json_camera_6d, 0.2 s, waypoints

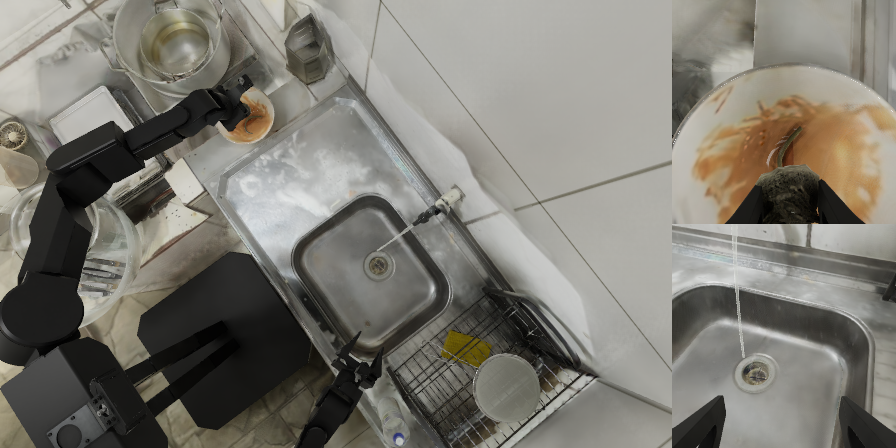R 82 293 987, 52 -70 49, 82 57 -6, 64. L -255 -313 1102, 33 -22 92, 63 77 -5, 28. Camera 1287, 0 -10 -99
{"right": {"position": [0.082, 0.293, 0.987], "rotation": [0.235, -0.430, -0.872, 0.823, 0.566, -0.057], "gripper": 0.064}, "left": {"position": [-0.255, -0.313, 1.102], "rotation": [0.699, -0.596, -0.395, 0.632, 0.773, -0.049], "gripper": 0.028}}

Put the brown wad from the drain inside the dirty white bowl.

{"right": {"position": [0.082, 0.294, 0.986], "rotation": [0.232, -0.438, -0.869, 0.823, 0.564, -0.065], "gripper": 0.065}, "left": {"position": [-0.258, -0.313, 1.146], "rotation": [0.679, -0.612, -0.405, 0.645, 0.761, -0.067], "gripper": 0.022}}
